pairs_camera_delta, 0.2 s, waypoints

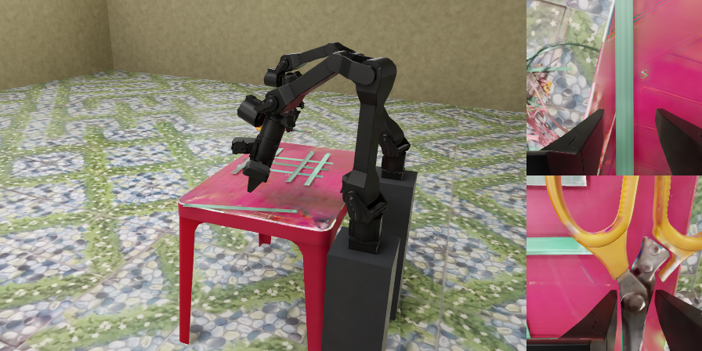R 98 -176 1616, 1 93 38, 35 -36 86, 21. L -29 26 1133, -34 86 39, 13 -37 92, 34. Camera 518, 0 -93 -37

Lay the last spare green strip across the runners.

R: position x=+0 y=+0 z=+0 rotation rx=-0.1 ry=+0.0 rz=+0.0 grip=-21 | L: position x=+0 y=+14 z=+6 rotation rx=-0.1 ry=+0.4 rz=+0.0 grip=-1
